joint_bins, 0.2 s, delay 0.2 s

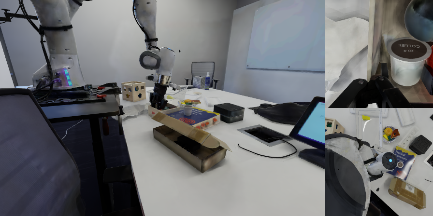R joints -4 45 -2 -131 23 164 134, 410 -51 35, -19 11 -98, 27 -95 -16, 46. Camera 143 -812 315, 36 88 -31, 93 -38 0

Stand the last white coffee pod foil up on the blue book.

128 129 128 128 128 129 128 122
